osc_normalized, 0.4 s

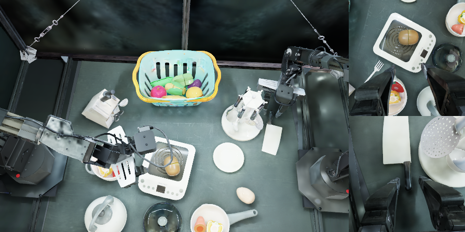R 222 -306 21, -56 16 -81, 25 97 1, 32. L -11 109 165, 17 -47 -87, -94 -34 0, 45. Camera -258 11 1020, 41 2 -91, 5 -100 0

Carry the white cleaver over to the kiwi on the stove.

[-0.004, 0.000, -0.001, 0.000, 0.000, 0.000, 0.01, 0.000, 0.000, 0.000, 0.000, 0.000, 0.000, -0.45]
